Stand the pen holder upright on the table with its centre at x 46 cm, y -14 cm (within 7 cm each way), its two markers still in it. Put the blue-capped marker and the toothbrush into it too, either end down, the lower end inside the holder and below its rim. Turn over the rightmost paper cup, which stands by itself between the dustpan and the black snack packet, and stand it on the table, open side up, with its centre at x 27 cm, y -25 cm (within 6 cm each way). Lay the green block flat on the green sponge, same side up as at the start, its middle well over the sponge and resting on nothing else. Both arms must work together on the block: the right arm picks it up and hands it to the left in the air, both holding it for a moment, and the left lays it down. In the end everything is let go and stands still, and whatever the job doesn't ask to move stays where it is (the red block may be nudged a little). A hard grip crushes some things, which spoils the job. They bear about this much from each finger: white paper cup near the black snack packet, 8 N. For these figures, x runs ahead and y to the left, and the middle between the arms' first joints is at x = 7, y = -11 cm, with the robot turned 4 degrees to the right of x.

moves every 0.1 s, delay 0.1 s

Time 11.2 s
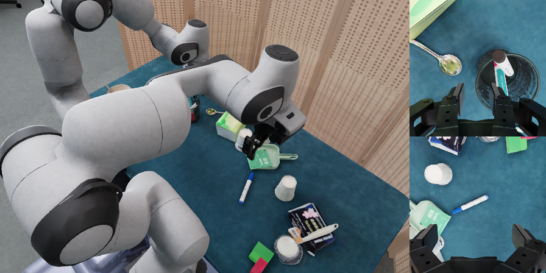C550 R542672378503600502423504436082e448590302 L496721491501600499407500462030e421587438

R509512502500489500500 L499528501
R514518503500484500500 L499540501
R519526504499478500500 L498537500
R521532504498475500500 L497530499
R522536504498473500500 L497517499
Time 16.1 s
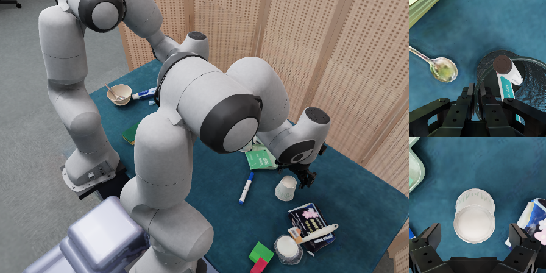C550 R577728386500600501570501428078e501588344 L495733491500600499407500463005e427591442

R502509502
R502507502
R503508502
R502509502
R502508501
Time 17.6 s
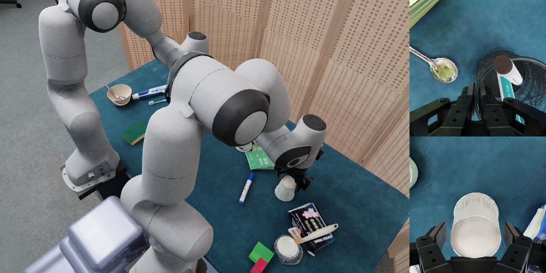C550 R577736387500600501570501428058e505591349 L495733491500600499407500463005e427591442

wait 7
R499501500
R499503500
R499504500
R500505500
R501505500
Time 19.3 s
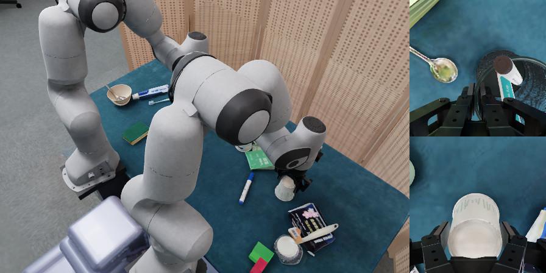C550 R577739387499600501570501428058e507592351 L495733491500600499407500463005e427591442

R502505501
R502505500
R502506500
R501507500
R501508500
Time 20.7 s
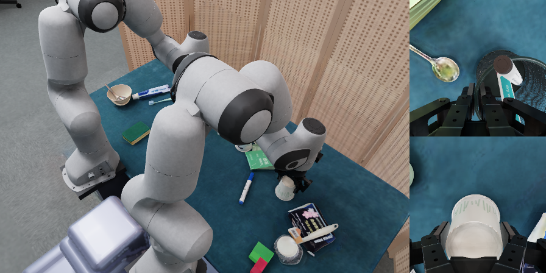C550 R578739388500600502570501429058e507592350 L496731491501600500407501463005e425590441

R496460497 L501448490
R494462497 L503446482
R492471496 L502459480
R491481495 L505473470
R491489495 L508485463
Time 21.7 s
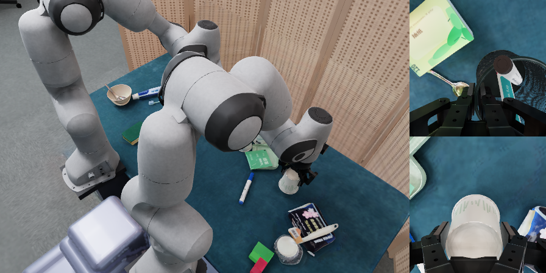C550 R579729388499600502570502429058e502589345 L508713472502600499407502463005e418585431

R494495497 L504499466
R495496498 L505499465
R497498499 L508499460
L505499468
L507499467
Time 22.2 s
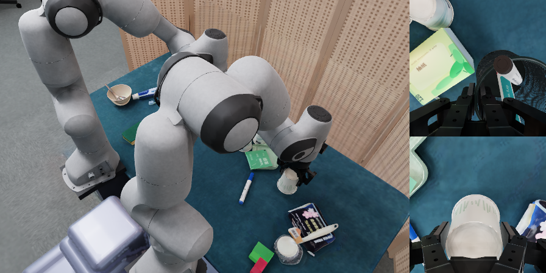C550 R577727387499600501570502428058e501588344 L513713459502600499407502463005e419585429

L509500467
L512501463
L515509462
L516519463
L513520475
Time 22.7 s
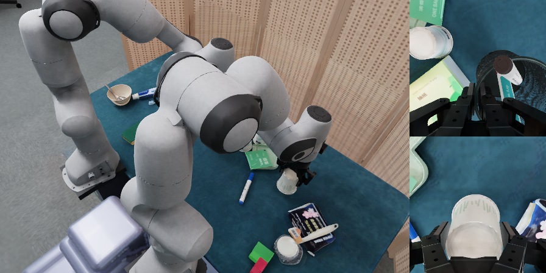C550 R577727387499600501570502428058e501588343 L517714444502600498407501462005e421586427

L510529487
L508533496
L507535501
L506531501
L505527501
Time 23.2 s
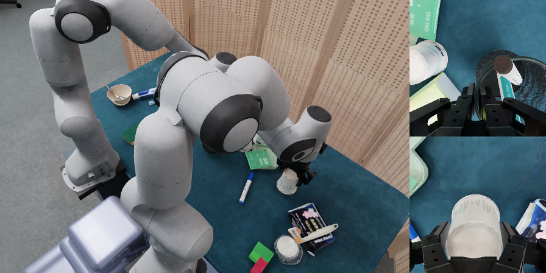C550 R577727387499600501570502428058e501588343 L519724440500600498408500462005e427588428

L505522502
L505518502
L505516502
L504514503
L504514503
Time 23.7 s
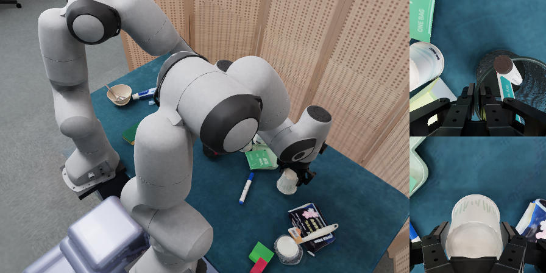C550 R577727387499600501570502428058e501588343 L519729439500600498408499462005e432590430

L504513503
L504513503
L504510503
L503508503
L503506503
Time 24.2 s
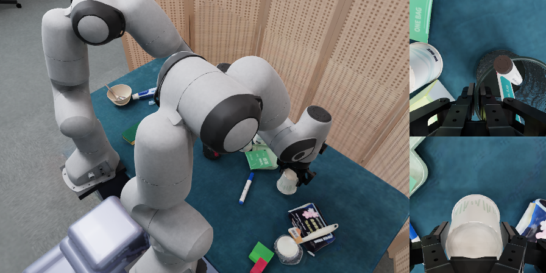C550 R577727387499600501570502428058e501588344 L519732439500600498408499462005e434591431

L503505503
L503504503
L503504503
L503504502
L502504501
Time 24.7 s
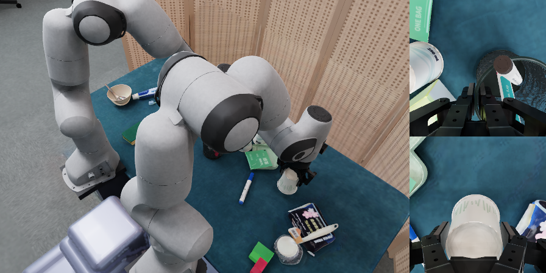C550 R577727387499600501570502428058e501588344 L520733440500600499407500462005e434592431

L501502501
L501502500
hold
hold
R496498501502500501500 L500501500500500500523
R493497503503500503500 L500501500500500500523
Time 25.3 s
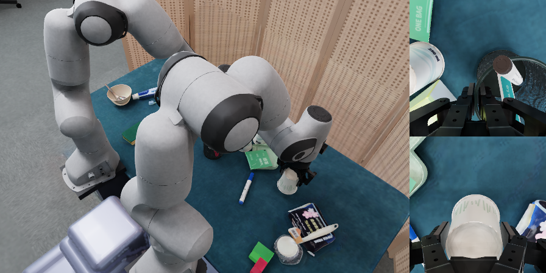C550 R577727387499600501570502428058e501588344 L520733440500600499407500463007e435592431

R483492508508500507500 L500495500500500500521
R473488512512500511500 L499488500500500500512
R463481515516500516500 L499473500
R457475516519499519500 L498459499498500499500
R453471517521499520500 L494449498495499498540
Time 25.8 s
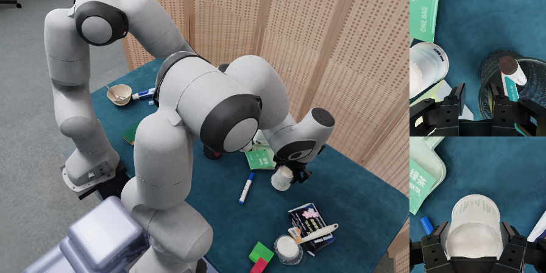C550 R570726392486598513568518429058e500587342 L522731441502600500407502462028e433591431

R452469518522499520500 L491443497491499496540
R451469519523499519500 L485449496486499493540
R451470519523499519500 L481459495482499491540
R450470519523499519500 L473470494480499489535
R450471519523500519500 L469477492479499488525
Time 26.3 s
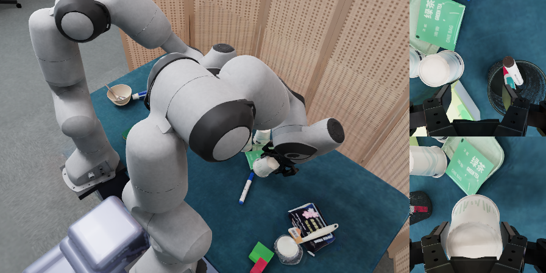C550 R555717400463586535559551437058e497585338 L524716440514598483410505456069e424587428

R451470519523500519500 L467480489479499487516
R451470518524501519500 L467479487479499486507
R452470518524501518500 L468477487478499486500
R453469518524501518500 L470476487478499485500
R454469518524501518500 L471475487478499483500
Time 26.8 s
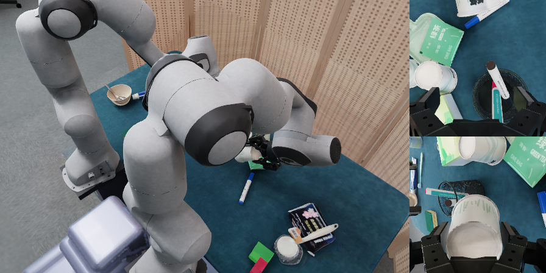C550 R538709407444563554543577453058e496585336 L517712439530586460414505448085e416584427

R455469518524502518500 L473474487478499482500
R456470518524502519500 L474474486478499482500
R458471518524502519500 L475473485478498481500
R459473518524503519500 L477472485478497480500
R461474519523503519500 L478471485478497480500
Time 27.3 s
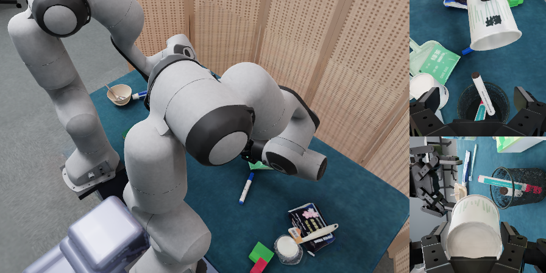C550 R521699414432532566521595476058e497586337 L510707437545566440418504442085e411583428

R464477518522503517500 L479471486478497479500
R468479517520503515500 L480471487479496479500
R478484513515503511500 L486475489485497483500
R485487510512503508500 L487475489485496483500
R489488509510503506500 L488473488483496481500
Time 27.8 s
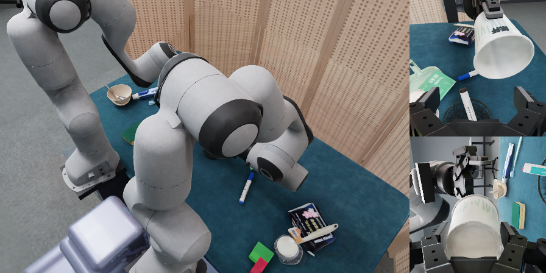C550 R509694419429507570503600493058e501587342 L504702435557543430422501437085e409583431

R494489507508503504500 L487473488481495480500
R496491505507503502500 L487477491482495481500
R498492504506504501500 L489480494485495482500
R499493504505504501500 L494483495490496485500
R499493504505504501500 L496482496491496486500
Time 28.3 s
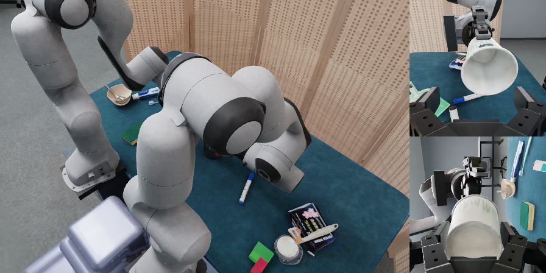C550 R508693420429503570501600496058e502588343 L499697433564520426425498434085e411584434

R499493504505503501500 L497481495491496486500
R499494502504503501500 L495479495490495485500
R500496501502502500500 L496482496492496487500
L496483497493495488500
L498483498494495488500
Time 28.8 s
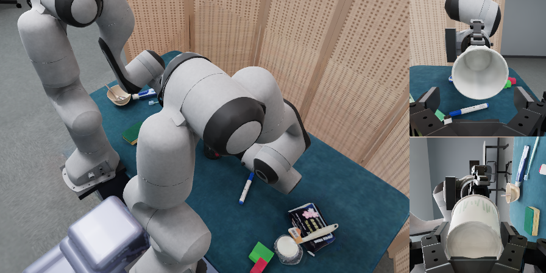C550 R508692421431500572500600500058e502588343 L497696432567509426426496433085e413585437

L499483498495496489500
L500484498497496490500
L501484499498496490500
L501484499499496491500
L501484499499497491500
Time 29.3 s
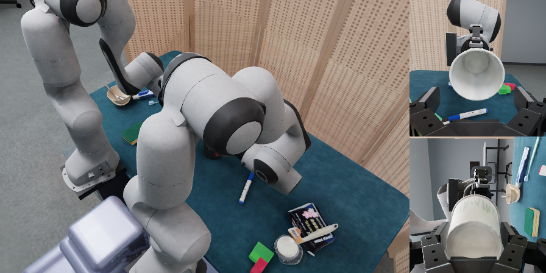C550 R508692421431500572500600500058e502588343 L497694432568504427427496432085e414586439

L500488499500497493500
L500491498500498495500
L500494498
L500496498
L500497498
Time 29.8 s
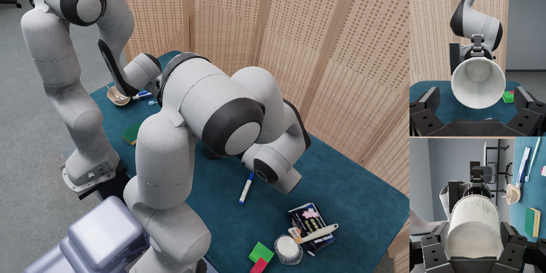C550 R508691421431500572500600501058e502588342 L497692432570499429429500430085e414586439

L500498499
hold
hold
hold
hold
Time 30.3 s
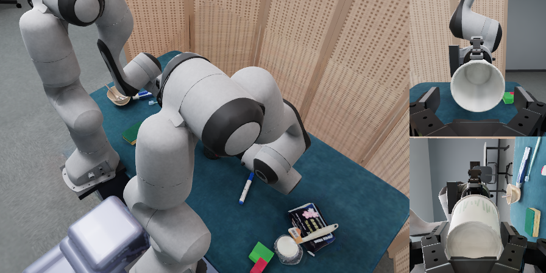C550 R508691421431500572500600501058e502588342 L497691432570498429429501430085e413585438

hold
L503501497
L505501495
L511501488
L515501484
L514502485
L514503485
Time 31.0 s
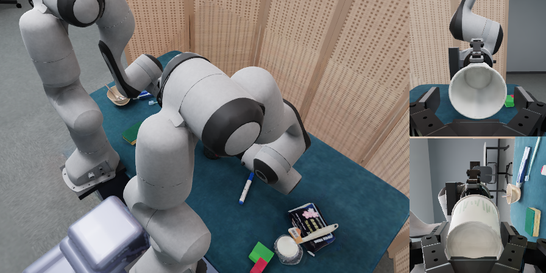C550 R508691421431500572500600500058e502588342 L500690428570497429429500430085e414585438

L512504487
L512504488
L510504489
L510504490
L507504493
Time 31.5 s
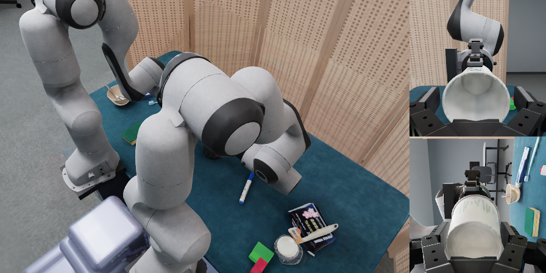C550 R508691421431500572500600500058e502588342 L503690424570497429429500430085e415585436

L507504493
L508504493
L508503493
L507503494
L505504495
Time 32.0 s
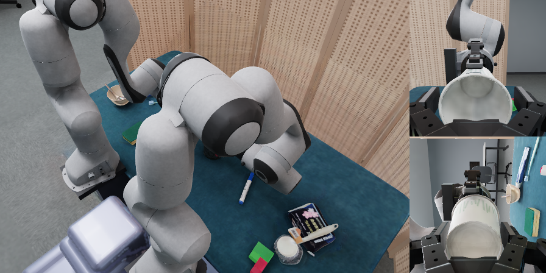C550 R508691421431500572500600500058e502588342 L505690422570497429429500430085e416585436

L504504497
L504503498
L504503498
L504503498
L503502498
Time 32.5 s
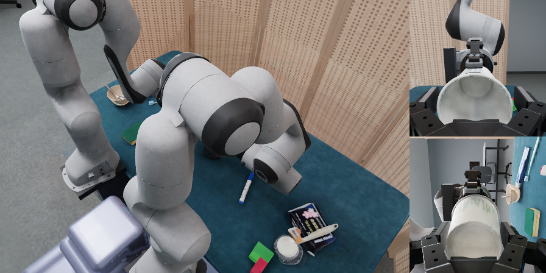C550 R508691421431500572500600500058e502588342 L505691422570498429429500430085e416585436

L502501499
L502500501500500501481
L501500502500500501481
L501500503500500500485
L501500502500500500495
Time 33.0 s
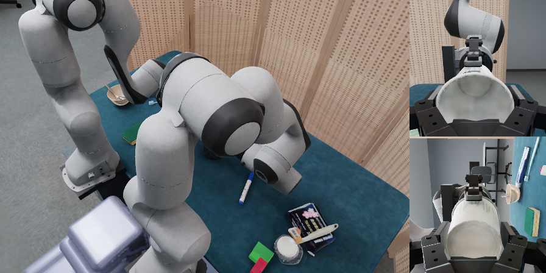C550 R508691421431500572500600500058e502588342 L506691421570499429429500430066e416585435

hold
hold
hold
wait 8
R499501500500500500517
R499501500500500500517
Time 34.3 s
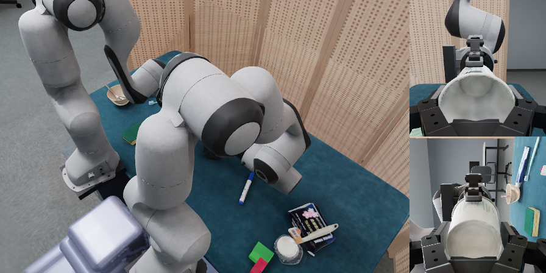C550 R508691421431500572500600500062e502588342 L506691422570499429429500430066e416585435

R499501500500500500514
R499501500501500500506
L499501499
L499501499
L499501499
L499501499
L499501499
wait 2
R504501496
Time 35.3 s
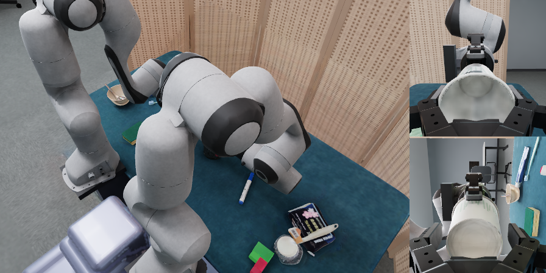C550 R508691421431500572500600500076e502588342 L506691422570500429429500430066e416585435

R508500491
R518501480499499500500
R528500471497499499500
R534502464494498497500 L499501498501500501500
R536503461490497495500 L499503496502500502500
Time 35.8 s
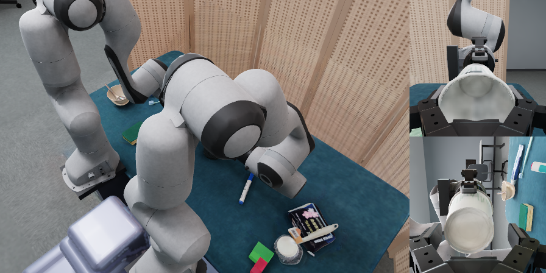C550 R512694413430505571504600497076e503588341 L506691422570500429429500430066e416585435

R528501470491497496500 L499504495503500503500
R524504470487496495500 L498508490506500506500
R520508468484495492500 L496512485509500509500
R517506473485496493500 L496509485509500509500
R518506471484496491500 L494509482511499511500
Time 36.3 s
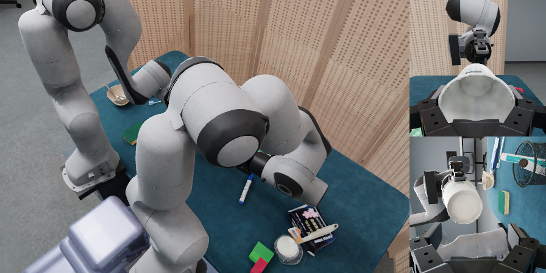C550 R520698400426520565512598484076e503587337 L506696419568509427427500432066e415585433

R520508467482496490500 L493510480514497513500
R518506471484497491500 L493508482512497512500
R519507469483497491500 L491508479513497513500
R520508465482497490500 L490511479514496514500
R517507471484497491500 L491509483513496511500
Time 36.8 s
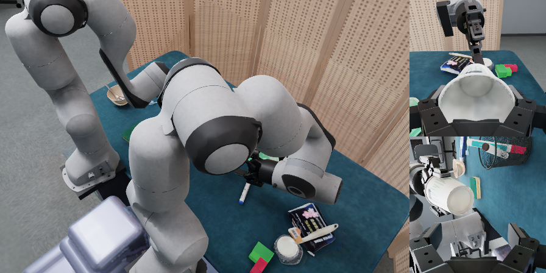C550 R525704388425540553525591466076e500586333 L505702412564531430426500433066e408583425

R519507469484497491500 L490510482513496512500
R520509466483497490500 L489513482514496513500
R518507470485498491500 L489511486512496512500
R519508468484498490500 L489512483513496512500
R520509465482498489500 L489514483515496513500
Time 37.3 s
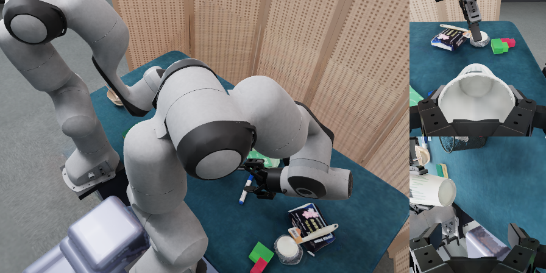C550 R530709375427557538537580453076e498585331 L504708404558552436426500433066e402582418

R517507471485498491500 L489512486513496511500
R518507469484498490500 L490512485513497512500
R519509466483498489500 L492513485514496513500
R517507470485499490500 L495511489513496511500
R517508468484498490500 L495513486514497512500
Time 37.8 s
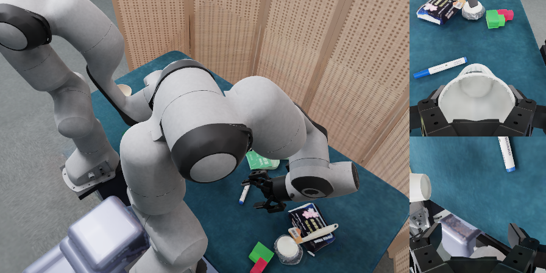C550 R536715362433571520550564441076e497584330 L500714397549570448427500432066e401582414

R517509465483498489500 L494517486515498513500
R515508470486499490500 L495516489513498512500
R515509469485499489500 L496519486513498513500
R515511465484498488500 L496522486514497514500
R512509470486498490500 L497520488513497512500
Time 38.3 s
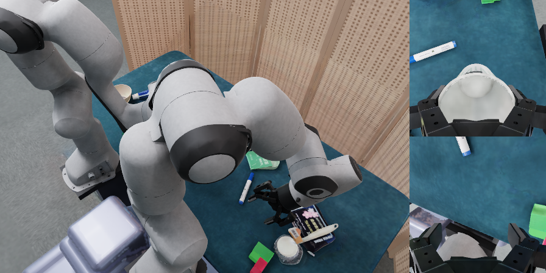C550 R543720349441581500561545435076e496584330 L498719391536584460426500433066e404583412

R512511468485498489500 L497521486514497513500
R514512465484498488500 L496522485515497514500
R512511470486499489500 L497519488513496511500
R512517472485498488500 L497522488514496512500
R511522474484498488500 L496524490514496513500
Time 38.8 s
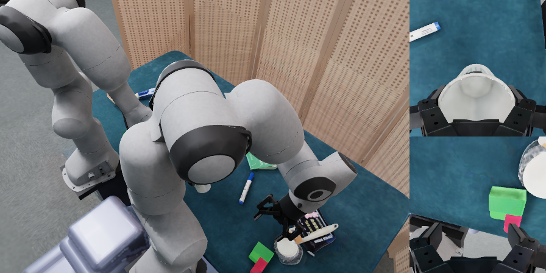C550 R547724337451585481570525433076e497585330 L497725384521595476425500433066e411584412

R509520481486499490500 L497521496512496511500
R505523488488499492500 L497524500512495511500e531507513
R504524493490499492500 L498525501511495511500
R504524496491500493500 L498524501510495510500
R503520498492500494500 L500519502507496509500
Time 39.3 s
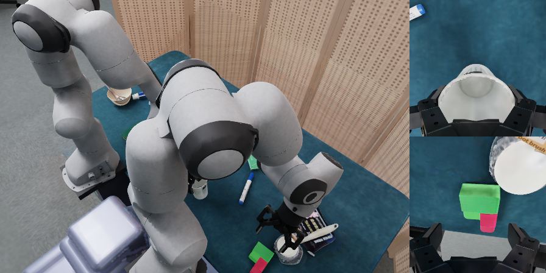C550 R549732331461586466575508434076e500586332 L495732382510599492426502433066e420585414

R503516500494501495500 L501517502505496507500
R503512501496501496500 L500514501504497506500
R503509502497502496500 L499513500504497505500
R502508502497502496500 L499512500503497505500
R502507502497502496500 L499510500503498504500
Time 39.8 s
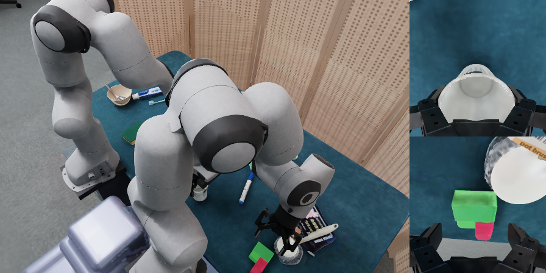C550 R550736330463585462576504435076e504587335 L495738383504600497427501432066e427588416

R502505502498502497500 L500509501503498504500
R502504502498502497500 L500509501502498503500
R502503502499502497500 L500507501502498502500
R503502502499502497500 L499505501501498502500
R502502502499502497500 L499503501
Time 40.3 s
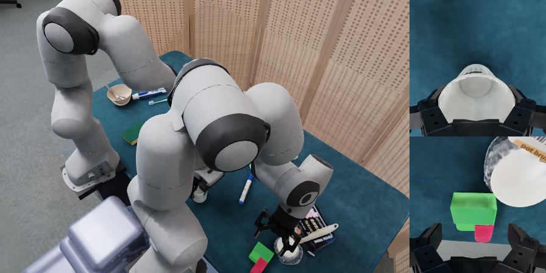C550 R550737330463585462575503434076e505588336 L496740382502600499427501432066e431589417

R501501502499502498500 L498502502
L498502502
L498502502
L498502502
L498502501
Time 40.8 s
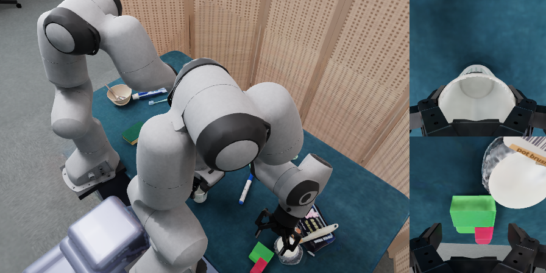C550 R550738331464585461574501433076e505588336 L496740383501600499427500431066e431590417

L498502501
L498501500
hold
hold
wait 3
R500503500 L500500500500500499519
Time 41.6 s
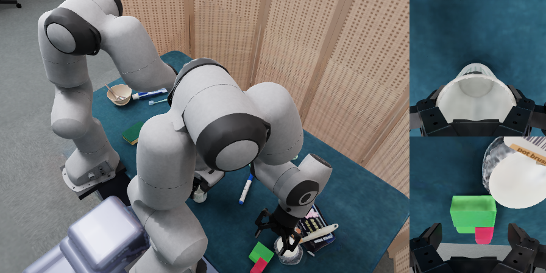C550 R550738331464585461574501433076e505588337 L495741383500600500428500431066e432590417

R500506501 L500500500500500499519
R501514502500499500500 L498494502500500499515
R501521504 L497488504500500499506
R500526504 L493474509499500498500
R500528503 L489461514498500497500
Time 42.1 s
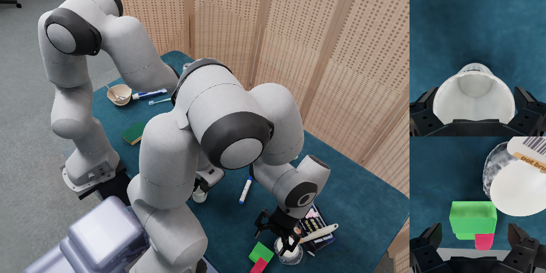C550 R550742332465585461575501434076e508589339 L495740382500600499429499430085e429589416

R500521502 L489463516499502496500
R502515502 L489459526498502493493
R504510503 L488458533496502491493
R505506503 L488462533495502491495
R505503503 L490463540494503488500
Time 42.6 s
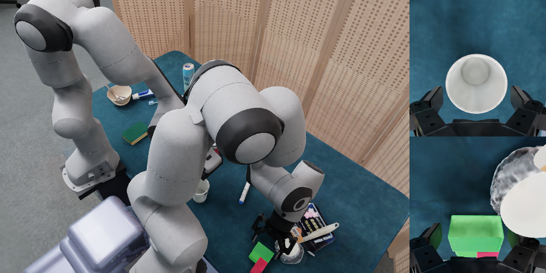C550 R549748331465585460576500435076e512592342 L494728386504599491430496429078e415584414

R505502503 L492463544492503485500
R505502504 L494467541492503485500
R505502504 L495466541491502484500
R504502503 L496466541490502483500
R503502503 L496468537490502484500
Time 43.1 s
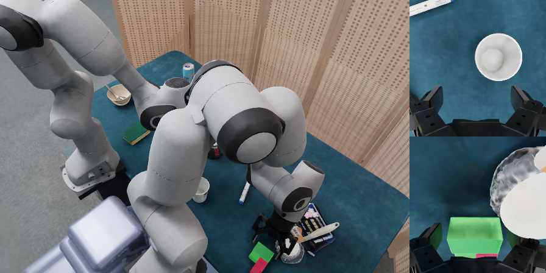C550 R550748332466585460576500435076e513592343 L494718400519596477430497429078e398582415

R502501502 L495468538489502483500
L494467537488503483500
L494468532488503484500
R499499499500499501469 L494467532488503484500
R499499499500499501469 L495467531488502483500
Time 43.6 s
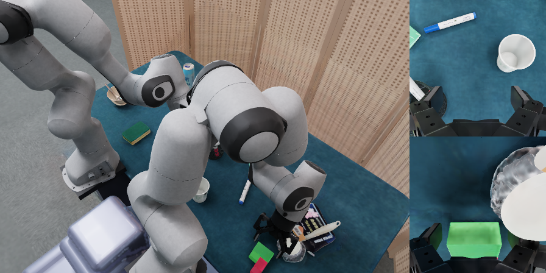C550 R551749332465585461575500434072e514593343 L495708415534587463429498429078e387582420

R499499499500499501473 L495468530488502484500
R499498499500499500481 L494476521492502487500e470506498
R499499499500499500488 L494479518493501488500e475505495
R499499499500499500488 L495482515494501489500
R499499499500499500488 L496483515495501490500
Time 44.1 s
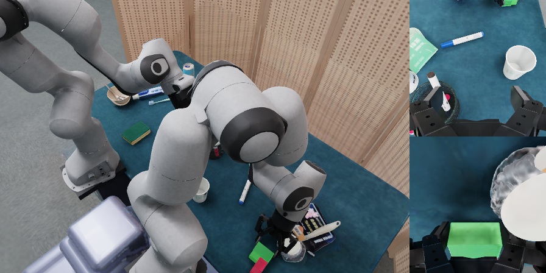C550 R551749332465585461575500434057e514593343 L495700423544577453429497430078e380584423

R499499499 L497484515495501490500
R499499499 L498485514496501491500
R499499499 L499486512497501491500
R499499499 L500486511497501492500
R499499499 L501486510497500492500
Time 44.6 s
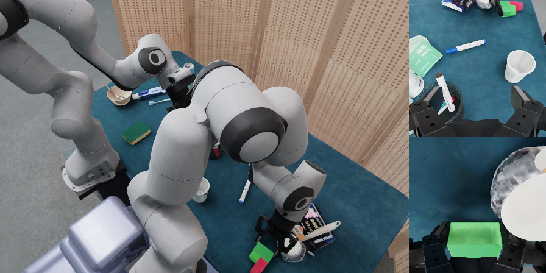C550 R551749332465585461575500434057e514593343 L494698427547571448428497430078e378584424

R499499499 L501486510498500492500
R499499499 L501487510498500492500
R499499499 L501489507499501493500
R499499499 L501490505499501494500
L501491504500501495500
